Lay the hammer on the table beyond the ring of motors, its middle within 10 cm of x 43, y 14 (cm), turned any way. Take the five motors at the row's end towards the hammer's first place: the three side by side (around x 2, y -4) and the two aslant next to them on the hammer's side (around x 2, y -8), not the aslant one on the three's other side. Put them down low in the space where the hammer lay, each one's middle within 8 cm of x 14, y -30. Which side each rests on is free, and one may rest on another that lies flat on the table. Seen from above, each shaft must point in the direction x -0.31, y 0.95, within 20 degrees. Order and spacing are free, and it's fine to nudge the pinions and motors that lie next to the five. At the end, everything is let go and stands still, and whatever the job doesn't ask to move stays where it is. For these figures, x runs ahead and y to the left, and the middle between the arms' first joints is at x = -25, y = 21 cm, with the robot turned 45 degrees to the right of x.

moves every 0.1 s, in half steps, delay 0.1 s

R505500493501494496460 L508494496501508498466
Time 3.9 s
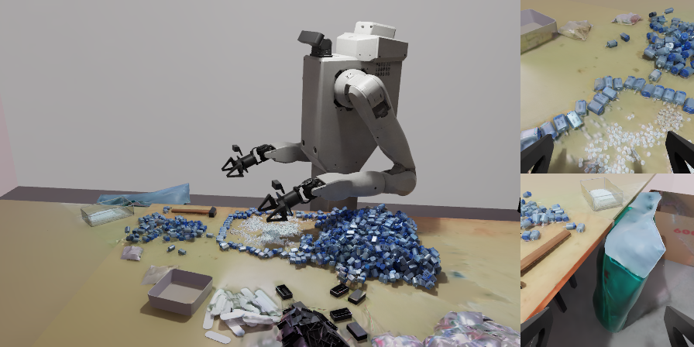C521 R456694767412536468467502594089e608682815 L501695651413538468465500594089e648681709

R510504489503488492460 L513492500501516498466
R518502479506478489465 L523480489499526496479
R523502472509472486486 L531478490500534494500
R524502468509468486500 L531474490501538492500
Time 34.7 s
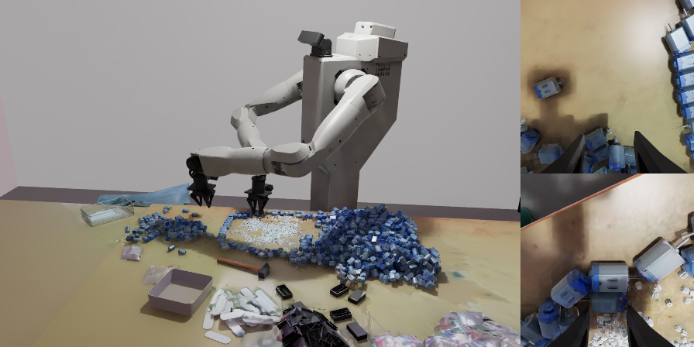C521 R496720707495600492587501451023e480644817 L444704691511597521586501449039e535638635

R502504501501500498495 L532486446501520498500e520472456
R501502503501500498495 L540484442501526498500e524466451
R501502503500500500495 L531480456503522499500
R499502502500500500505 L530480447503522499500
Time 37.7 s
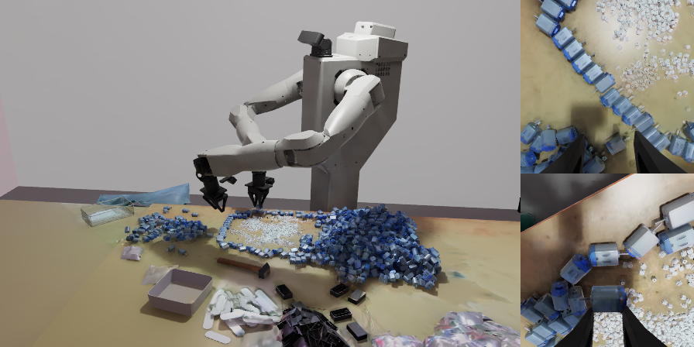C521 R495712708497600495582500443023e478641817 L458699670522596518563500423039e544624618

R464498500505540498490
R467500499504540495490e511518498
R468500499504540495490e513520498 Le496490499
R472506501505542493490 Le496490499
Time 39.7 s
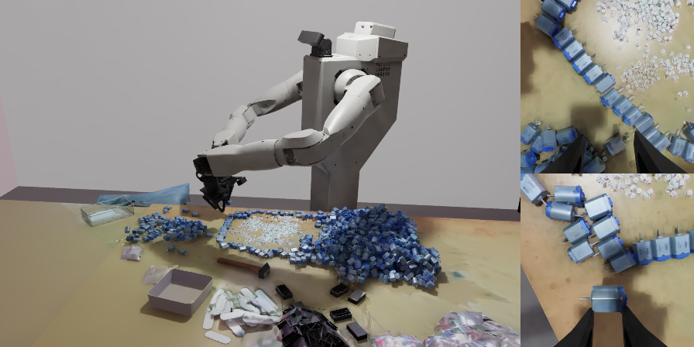C521 R459706709512599491454498411023e480643818 L458699670522596518563500423039e543622618

R470516517498540493490
R469516516498540493490
R466512518498540495490 L515498512500506500495
R462512518498542495490 L530496522501512498495
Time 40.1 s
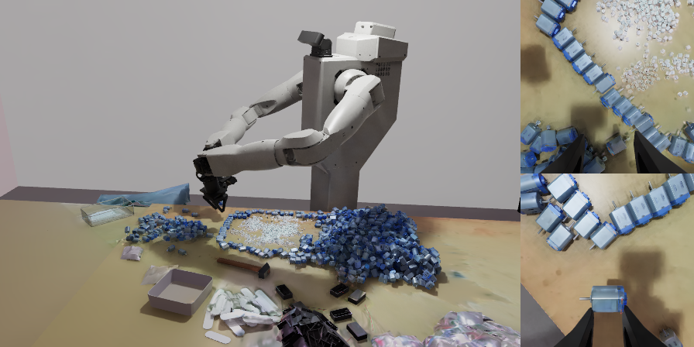C521 R452707711513598485428499430023e482645821 L460698672522596518562500421036e544622617

R466514518496538494490 L551496535503518497500
R470518519495534496490 L560496541503522497500
R481518517497526497490 L552498534501518498500
R481518517499526496490 L546500538501516498500
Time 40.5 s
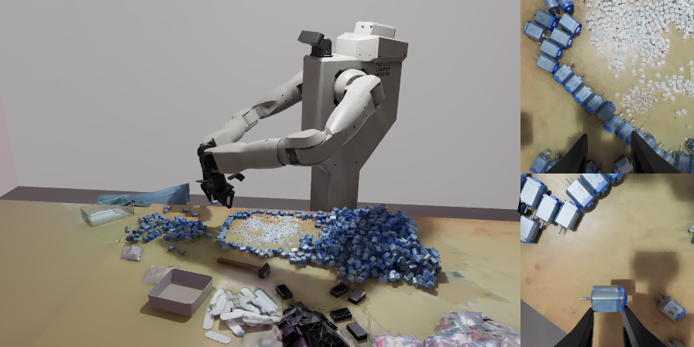C521 R446708714511597479416498446023e484647823 L468697678525595516552501415034e546622616

R476516515498530495490 L546502549501516498500
R474512514497526497490 L541504547501514498500
R477514517496526499490 L541506551501514498500
R475514516497530497490 L540508555501512498500
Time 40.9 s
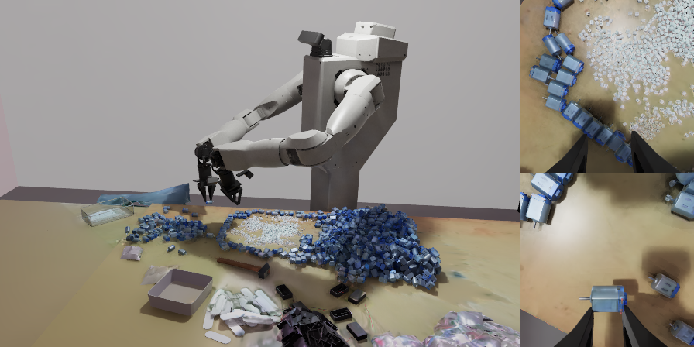C521 R440709715508596474407498463023e486650825 L476698686527595514544501410034e546623616

R481518517499526497490 L534506553501510498500
R479518516499526497490 L534508559501512498500
R475516516497530497490 L535508562501512498500
R478514513496526499490 L533506556501510498500
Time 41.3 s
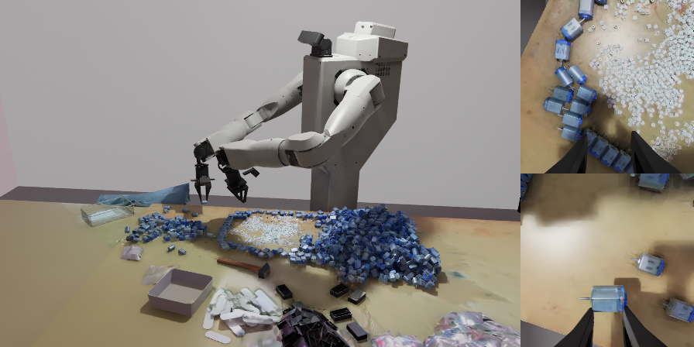C521 R434709718504595470402499482023e489653826 L482699696529595512537500407034e544625618

R480520514496526499490 L533508561501510498500
R483522513497530497490 L533510561499510497500
R488524510497524497490 L531508556501510498500e489528524
R497534503499520497490e533536486 L530512558501510498500e490532526
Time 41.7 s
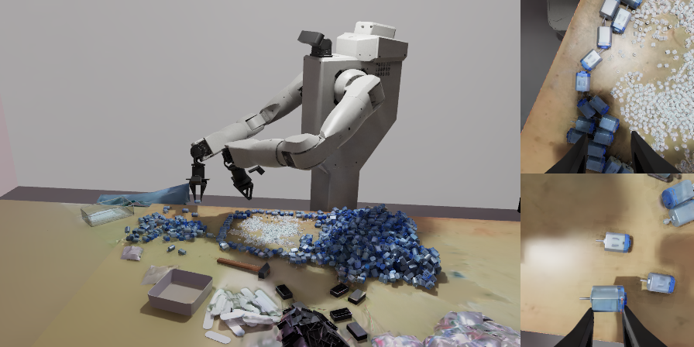C521 R428711722497595468400498503023e494657826 L489701709531594510530500405034e542629623

R503540499499518497490e534540482 L532520554501508498500
R508546496499516497490 L525518547501508498500
R516540497499506496490 L514522531
R514528497 L507528515
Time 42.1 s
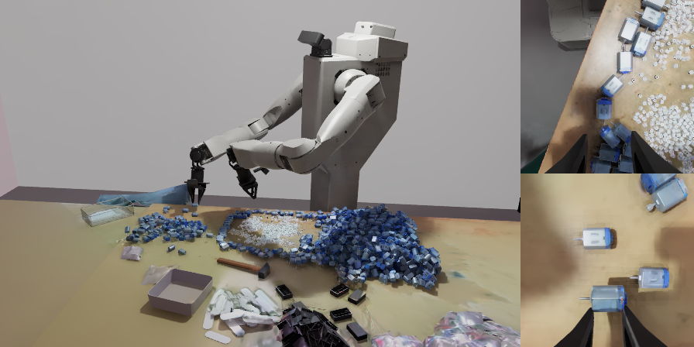C521 R428717722495594467401499511023e497661825 L492703716532594509526500403034e540633626

R505516498 L506530506
R501510496 L504526501
R501508496 L501520503
R501508496 L499516502e508520507
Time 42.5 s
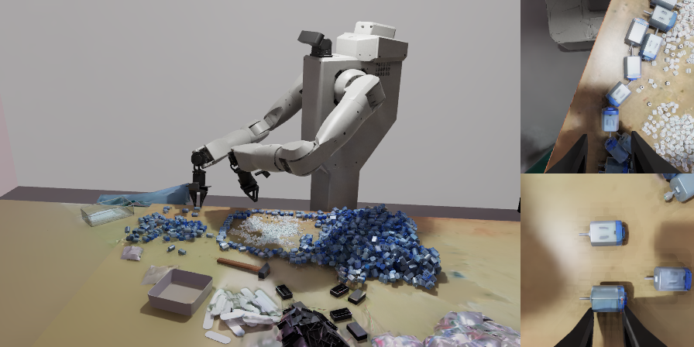C521 R429719722496595468401500511023e498663825 L493708716532594508526499404034e540635628

R501508496 L499518502e511522506
R501508496 L505520504
R501506496 L502516501
R503506497500500500518 L500508500
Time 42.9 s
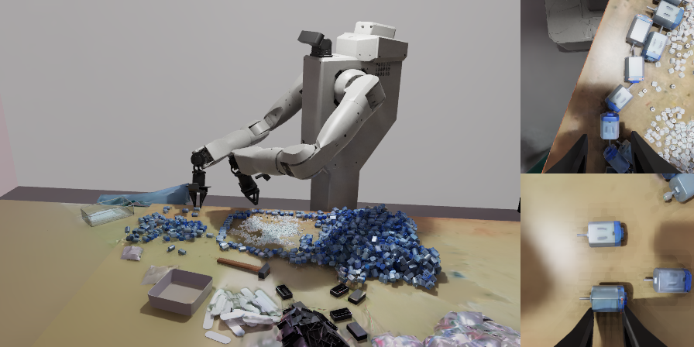C521 R428720722496595468401500511023e498663824 L494712716533594508526499403034e542638629

R501504496500500500518e509510493 L497504501
R501504496500500500514
R506506496
R509508499
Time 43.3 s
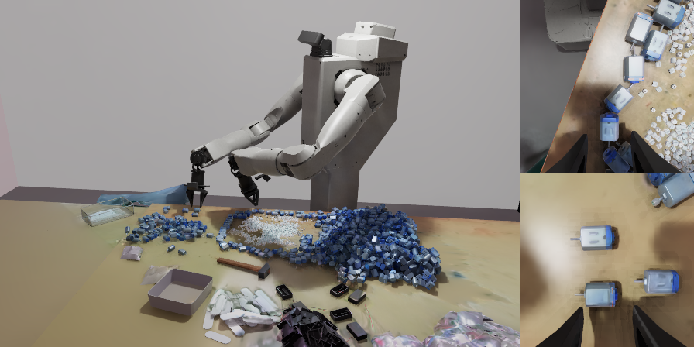C521 R428719722495594467401499512039e499663823 L493712716533594508526499404034e542638629

R503504503
R497500501
hold
hold
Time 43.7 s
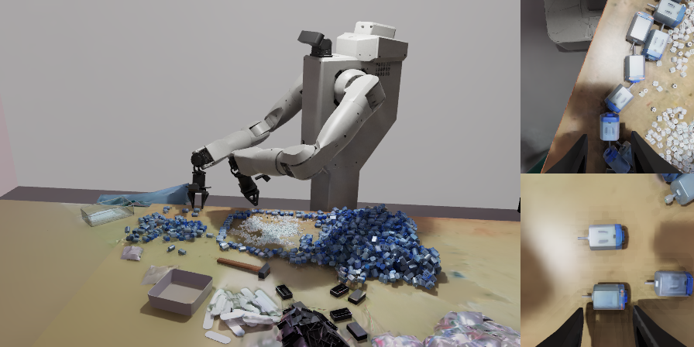C521 R428720722496594467401500512039e499664823 L493712716533594508526499403034e542638629

hold
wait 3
R500478500 L499508497
R500458500 L495518496
R509438510501494503500 L497526497
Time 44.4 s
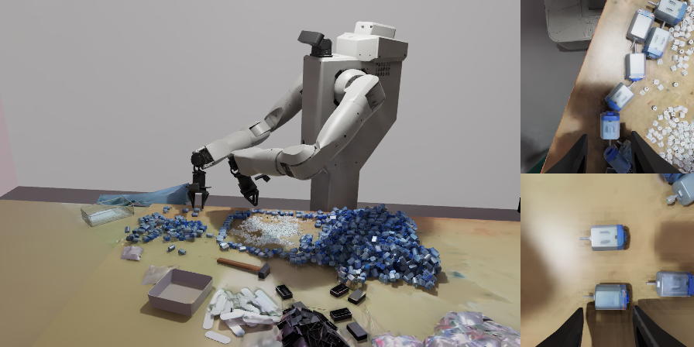C521 R430719721498594467401501511039e499663825 L492713716532594508526500403034e542639629

R515428523501488503500 L500530500
R509436529501488503500 L506526502
R520458539503482503500 L506524502e512524509
R541474547505474504500 L504520501e514524509
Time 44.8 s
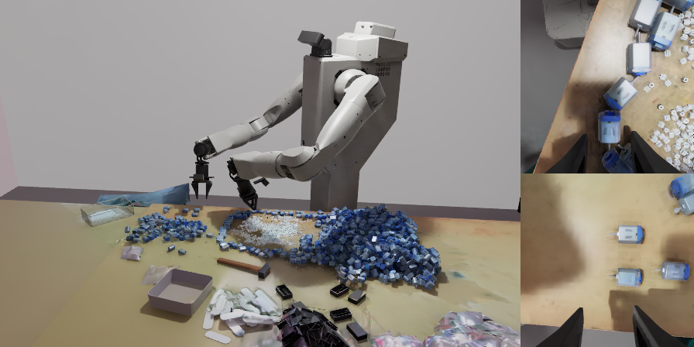C521 R434707725500595467400500502039e497658831 L492718716532594508526500403034e542641631

R539486540506478502500 L506518502
R535488545506478502500e510484544 L506512502
R540486548504474501500e512482549 L502510501
R541486534502478501500 L500506500
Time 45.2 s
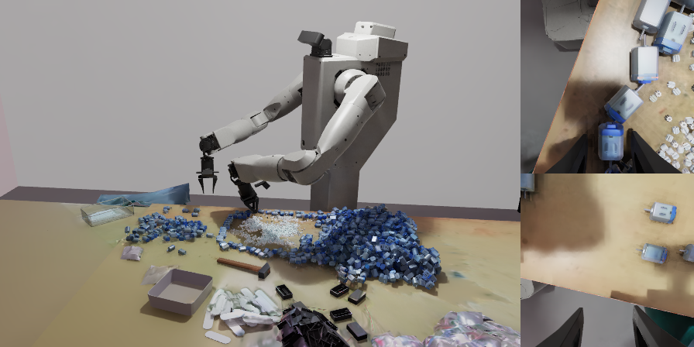C521 R444703733505595471402499481039e497653841 L492721716533594509526500404034e544644632

R542494543504480501500 L501502498500500500477
R547490547506474502500 L500500500500500500477
R543490539504478501500 L500500500500500500488
R538488543504478501500 L500500500500500500493
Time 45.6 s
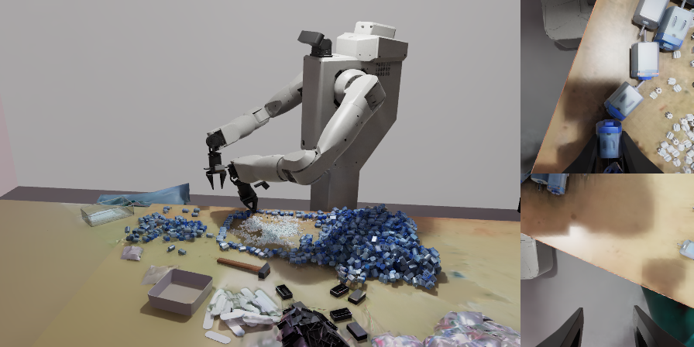C521 R453702740509596474406500466039e499649850 L492721716533594509526500403019e544644632

R542484547503474503500 L501500498500500500493
R538486541504478501500 L501500498500500500493
R538490541506478502500
R540492542505476504500e516482538
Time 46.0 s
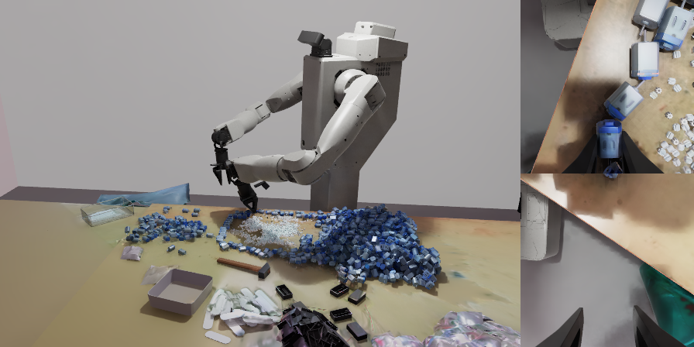C521 R459701747511597478412499453039e500645857 L492721716533594509526500403019e544644632

R545488533503478503500e518484534
R535492534502484501500 L500488500500500500481
R526494528502486501500 L500480500
R519496524502490501500 L502482501
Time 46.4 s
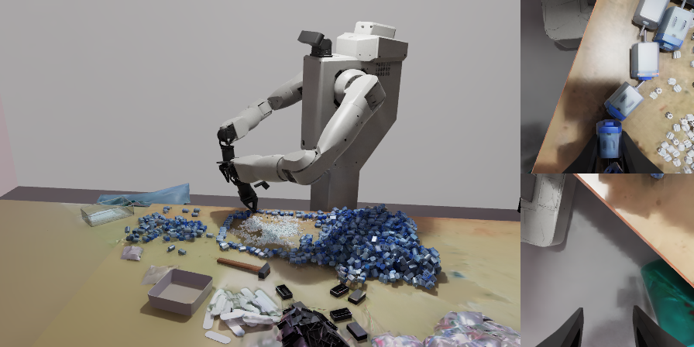C521 R467698752513597481419499441039e503642861 L493720717533594509526500403018e543644632

R512498513 L500480500
R504500506 L499478497
L499478497
L499480497
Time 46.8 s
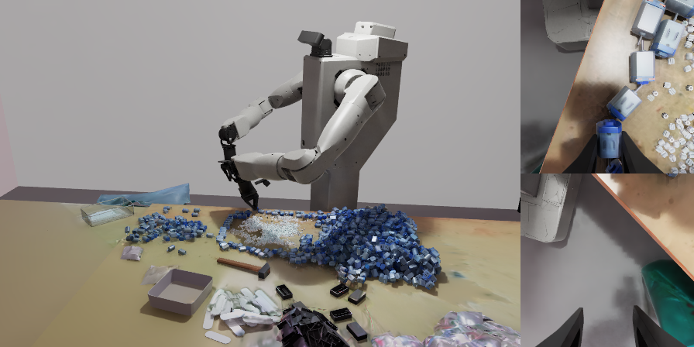C521 R468698753513597481420499439039e503641863 L493717717533594509525500403018e543642631

L499482497
L501482498
L500480500
L498486499
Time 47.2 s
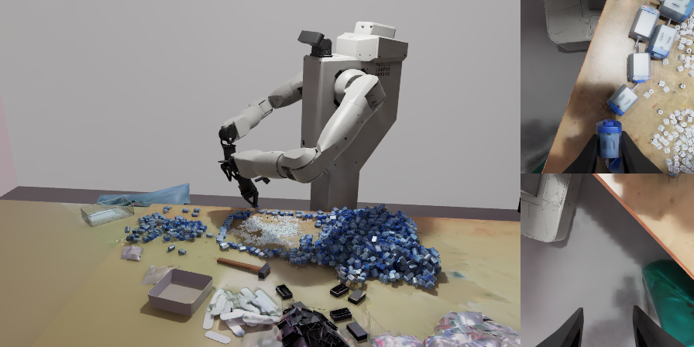C521 R468698754513597481420499439039e503641863 L493714717533594509525500403018e543641630

L499492497
hold
hold
hold
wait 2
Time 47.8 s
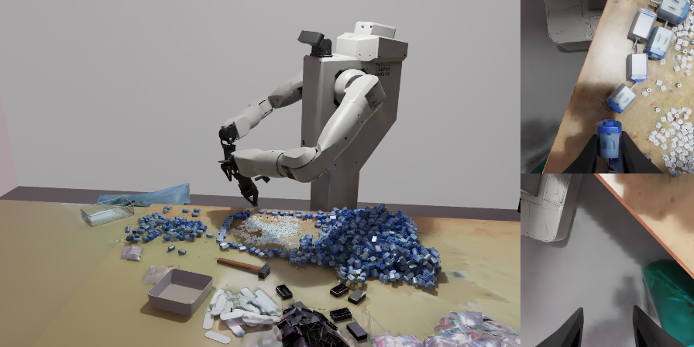C521 R468698754513597481420499439039e503641863 L493713717533594509525500403018e543641630

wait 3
L494500498501492498490
L490498498501484496490
L483498494502472494490
L478500490503464492490
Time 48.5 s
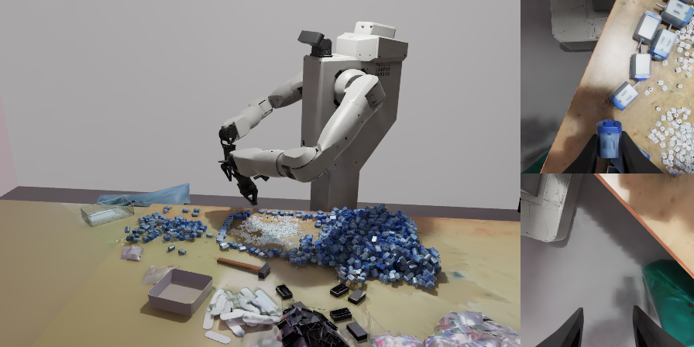C521 R468698754513597481420499439039e503641863 L491711717534593512535500406018e543641629

R506498496500498500495 L477502487503460492490
R512498491500496500495 L479504488503462491490e509494488
R522498487502492501500 L480504491505462491490e509494488
R528498482502490501500 L474500489505462493490
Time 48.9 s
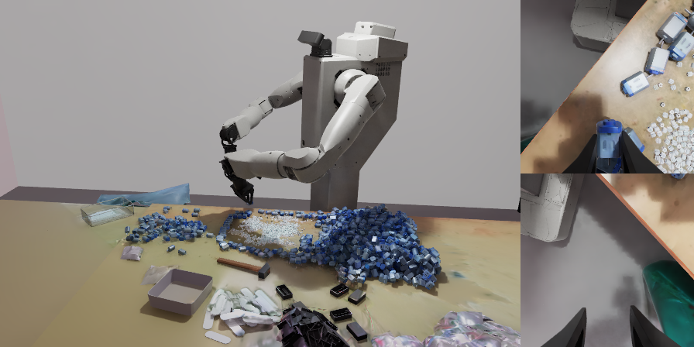C521 R471699754514598484422501437034e503641863 L486711715534590526562500421018e545640627

R532496477500490500500 L476500485504462495490
R528494474499490502500 L473500486506460494490
R528494476499490502500 L477502487506462494490
R528494476499490502500 L483508489506462494490
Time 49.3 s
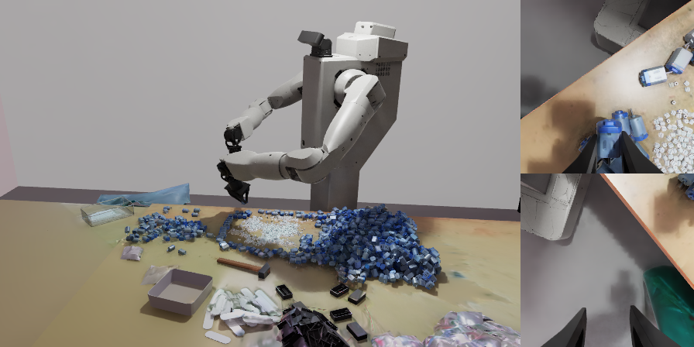C521 R477699751514598485427500432034e503642861 L481709713529588537579500438018e548641626

R526494475499490502500 L482506491508462495490
R525494473499490502500 L479502488508460495490
R525496471500490500500e482500479 L478504486506460496490
R524496468500490500500e478500477 L479506488506462496490
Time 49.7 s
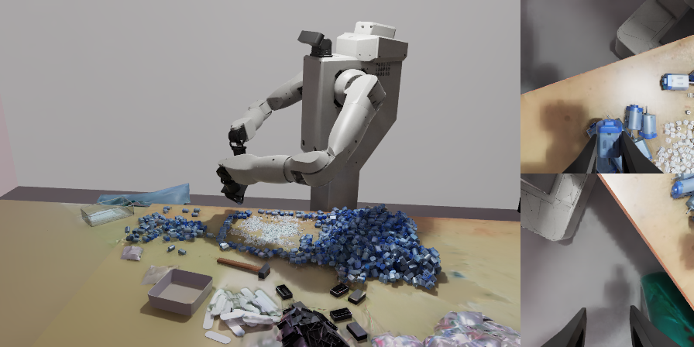C521 R483699746516598487432501426034e501644858 L475708711518585550594501465018e553643624

R519494466499492502500 L480506491506462496490
R515492465499494504500 L481506493507462498490
R519496466499492502500 L480506491505462498490
R523500466500492500500 L482506491505462498490
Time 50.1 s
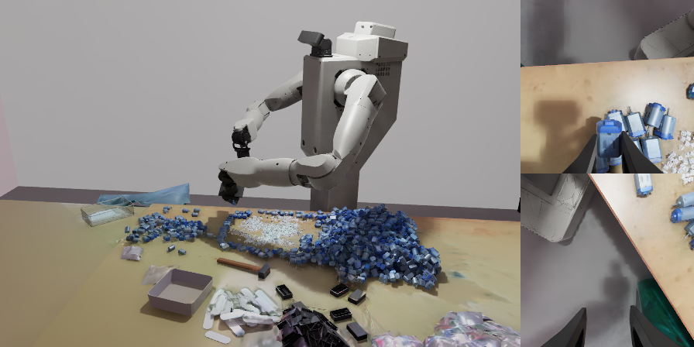C521 R486699742515598488436501424034e498645854 L470708709506583556599501489018e558646623

R519500464499492502500 L481506495504462499490e535528504
R517500464499492502500e477500470 L480506497504462499490e533532508
R515500463500494500500e475496470 L484512498503462499490
R509496463499494502500 L485512499501462498490
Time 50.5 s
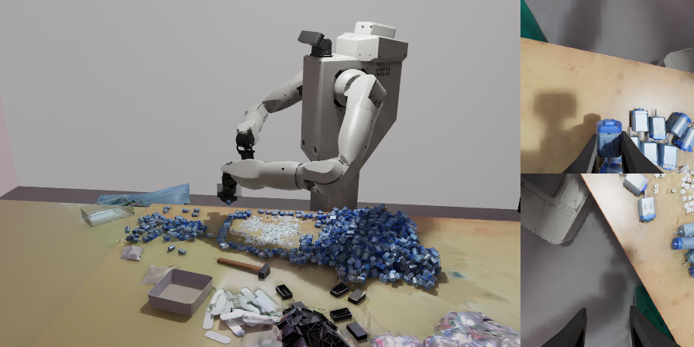C521 R492701736516598490440502420034e496646849 L463707707489581557598502517018e563650623

R505494462497494503500 L485510501501462498490
R509498463 L480508501501462498490
R515504465500494500500 L477510500499462497490
R513504464502494501500e478498462 L479512505499464497490
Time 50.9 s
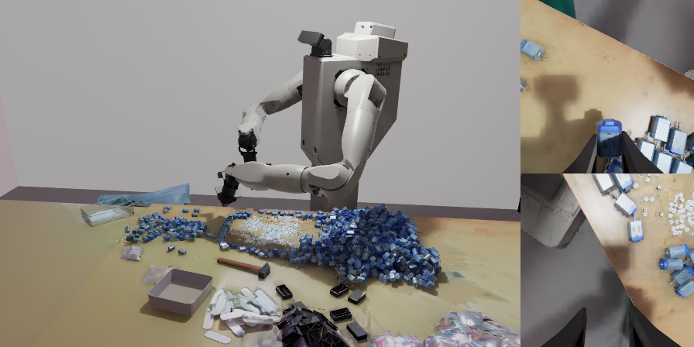C521 R494701729516598490444500417034e493647843 L458708704472582549588501548018e568656626

R512502462499494502500e475494463 L481510512499464497490
R505496462499496502500 L483512513498464495490
R505496462499496502500 L481512512498464495490
R512500462499494502500 L477514515496464494490
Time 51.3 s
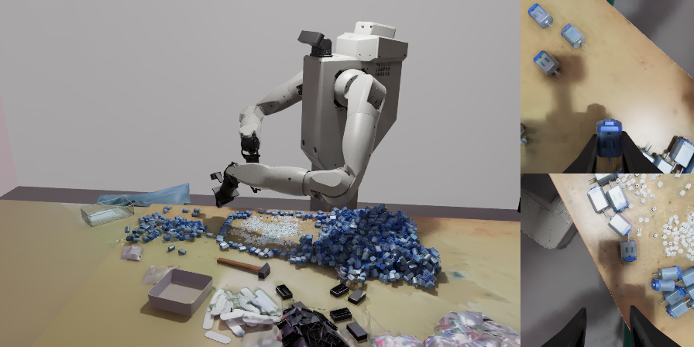C521 R496701724515598491446500416034e490648837 L453709704463584539574502567018e568660631

R515504463499494502500 L477514515496464492490
R515504465500494500500e482496462 L477508511495466492490
R510506465500496500500e479492465 L454492486491458495490
R505504468499496502500 L444492471489452496490e438458495
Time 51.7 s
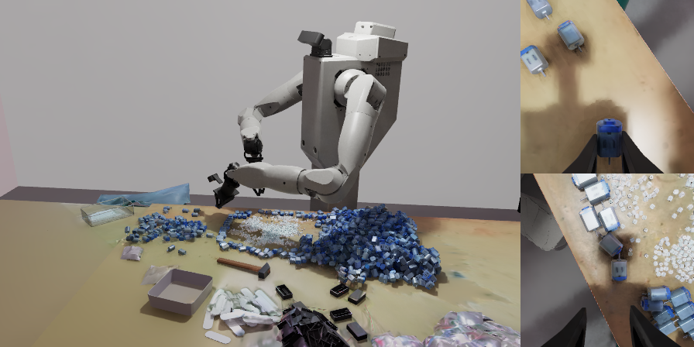C521 R501703719516598492451502413034e488649831 L450711709459586531558499581018e562659632

R501510473 L454502486492452493490e447482517
R500518481 L462508499495454492490e459506538
R502524490 L471516515497458490490
R500522494500498500500 L475522516500460489490
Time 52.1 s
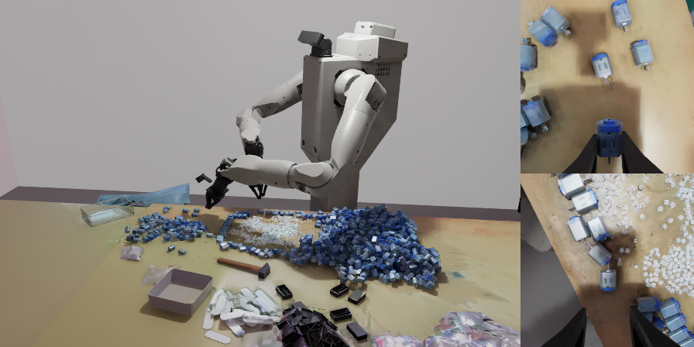C521 R499705715514599491451500413034e487649828 L441711704456589510526502597018e554656636

R504520495 L486532516500472494490e479518539
R503518497 L501542515502484494490e480494510
R501514496e495496496 L501532503499490497490
R501512496e495494496 L483510481497486503490
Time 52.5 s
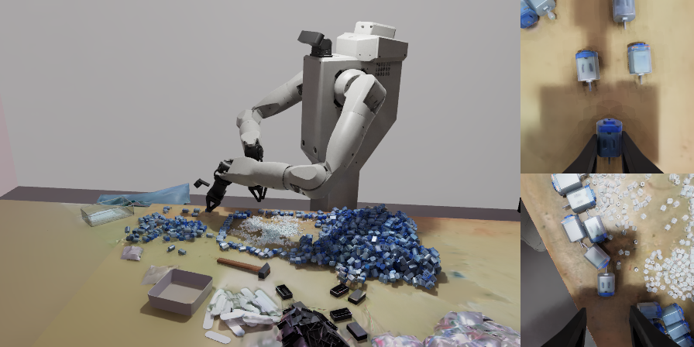C521 R500708715515599491452499412034e487650827 L442718708460591507516499599018e551659641

R501506498 L488506491499492502490e481476489
R493502495 L499512502e477466481
R494508494 L496510499
R497514497 L484500490
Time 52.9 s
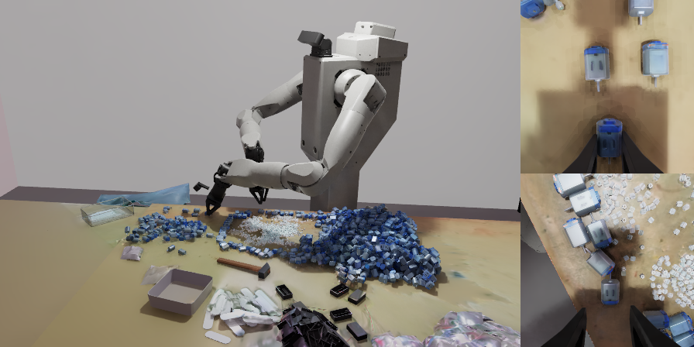C521 R500710715515599492452500412034e487650827 L441719707459591506514499599018e548655639

R498512495 L491508488e484474486
R499510496 L499510497e480470484
R501508496 L496502494497500501515
R503506497 L491494490499498504515
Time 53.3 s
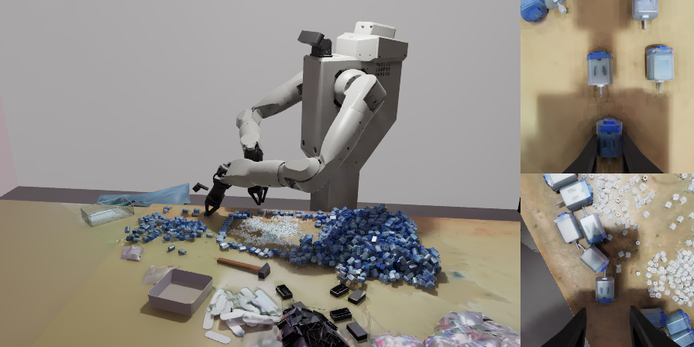C521 R500711715515599492452500412034e487650827 L440719707458591506513500599019e546652637

R503504497 L499504496499498502514
R501502496 L501506496
L503508499
L502504501
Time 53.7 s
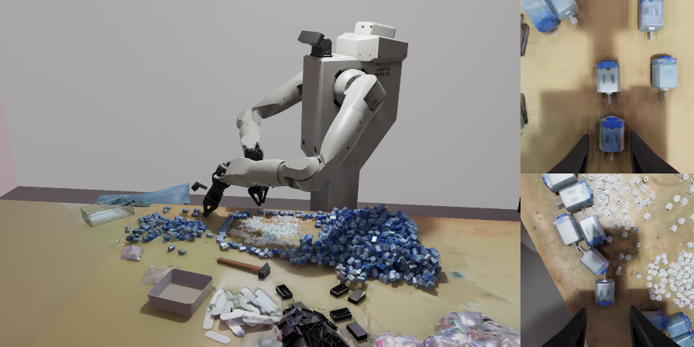C521 R500712714515599492452500412034e487650827 L439719706457590505513500599032e546652637

hold
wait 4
R501510503 L500484500
R502518507 L500466500
R502530507 L505444493
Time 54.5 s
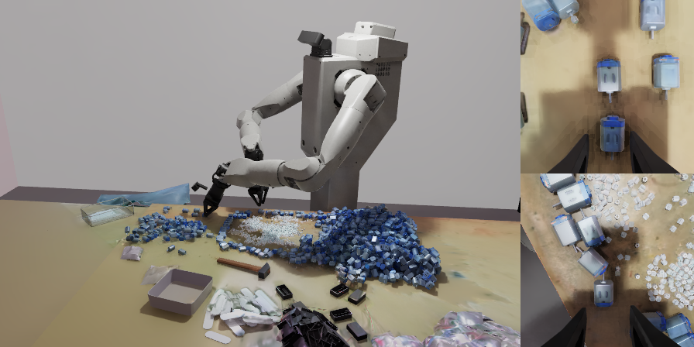C521 R500713714514599491452499412034e488651827 L440719706458590505512500599032e546650636

R502538507 L505426485501504503500e490446456
R501530504 L500440481e485438454
R503520503 L502450452499504508500
R503516499 L514460439500508511500
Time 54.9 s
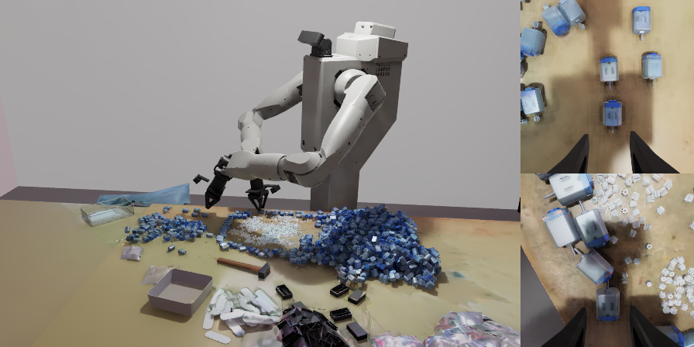C521 R500719715515599492452500413034e489652827 L441707704456589507515500599032e547644629

R501512498 L524484445500506506500
R501512503 L530494441500506506500e536456443
R502510501 L533488439501510509500e541450440
R500508500 L523480453500510506500
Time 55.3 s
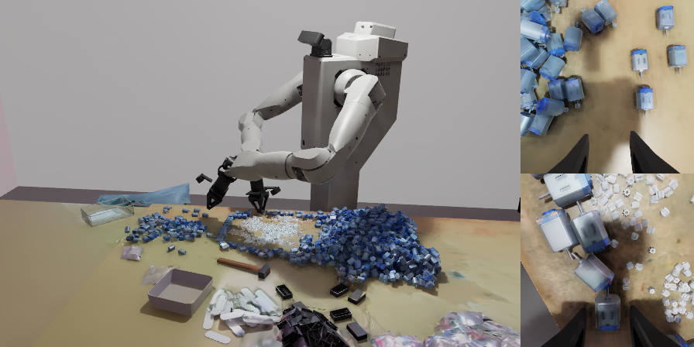C521 R500721715515599491452500412034e490653827 L449707695453587512522498597032e554637619

R500504500500500500477 L509470433498504510500
R502500501500500500477 L517472430500506511500
R500500500500500500488 L525482454504508508500
R500500500500500500493 L526488439502506507500
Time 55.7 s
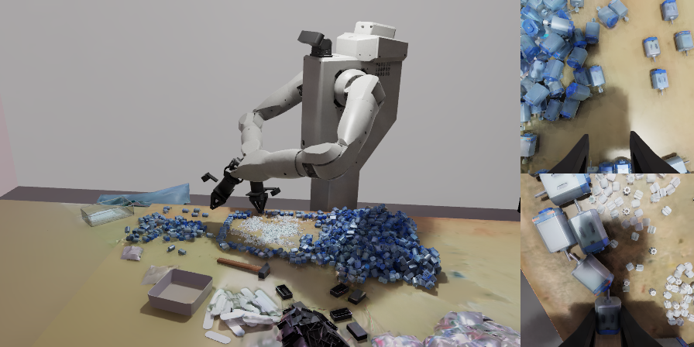C521 R500722715515599491452500412019e490653827 L451701683447584515526500597032e563631610

R502500501500500500493 L528488436501508509500
R500500500500500500493 L525486449502506507500
L518486451500504506500
L517486459500506506500
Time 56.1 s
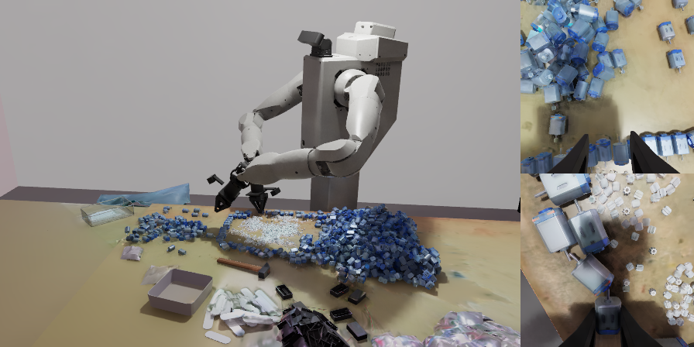C521 R500722715515599491452500412019e490653827 L455700672444581517530501595032e572626604

R497488501500500500482 L512492479
R494476504 L507496492e514504497
R492480504 L500498500e506508502
R492478504 L501498504
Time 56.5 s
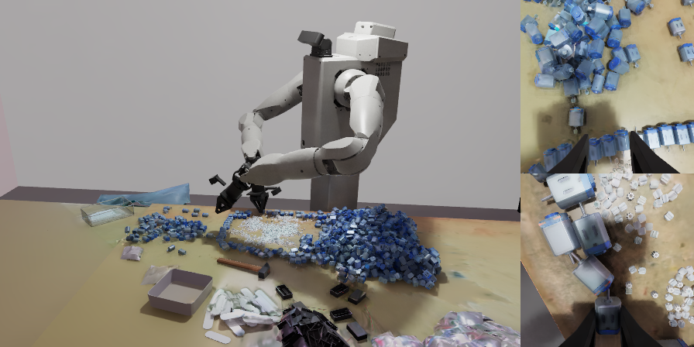C521 R501720715516598492453500412019e490653827 L455698669441579518532501595032e575624602

R488476504 L505502504
R486476503 L503502503
R489478502
R490480503
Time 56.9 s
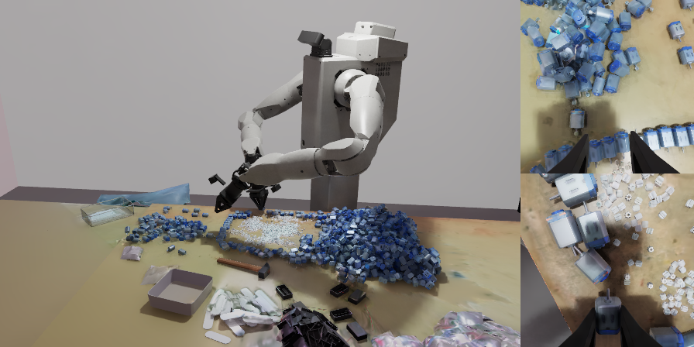C521 R500717716515598492453500412019e489652828 L456698669442579518532501595032e575625603

R490480505
R488480504
R490484503
R493490502
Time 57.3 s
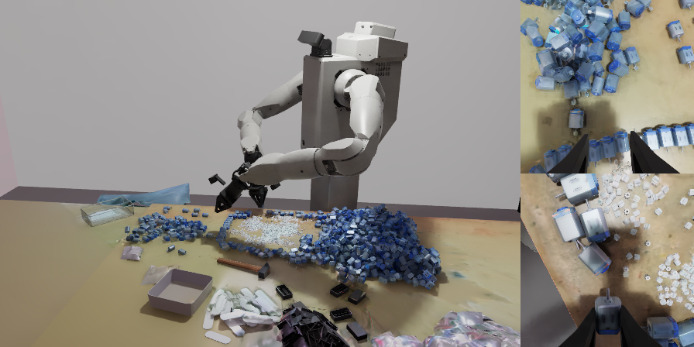C521 R499714716515598492452500412019e488651828 L456698669442579518532501595032e575625603

R495494502
R495496502
R495496502
R495496502
R496496501
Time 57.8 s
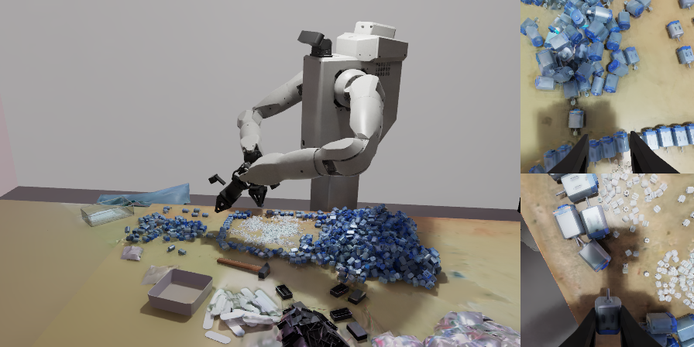C521 R499714716515599492452500412019e488650829 L456698669442579518532501595032e575625603

hold
hold
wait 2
R480496497500496500490
R460492494500492500490
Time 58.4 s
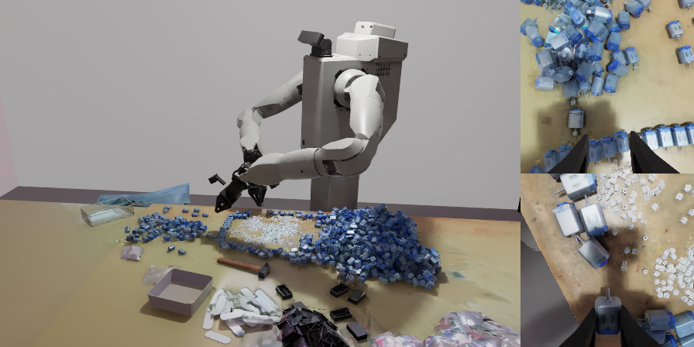C521 R499713716516598492453500412019e487649828 L456698669442579518532501595032e575625603

R435488487499488502490
R421486484499488502490
R424486485499488502490
R427486484499486502490
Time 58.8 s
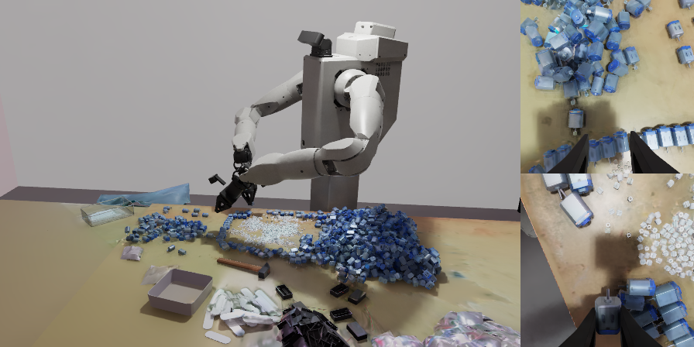C521 R485711715516599493461500408019e484646826 L456698669442579518532501595032e575625603

R428490487500486500490
R428490487500488500490
R426494492499490502490
R427498497499488502490
